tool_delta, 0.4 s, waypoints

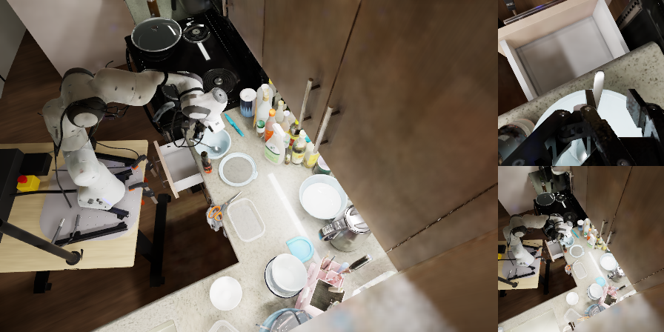R -255 1277 859, -43 90 8, 1 -9 100, 38. Camera 1432, 0 88 47, 100 0 0

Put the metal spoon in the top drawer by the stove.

R437496508505505513496
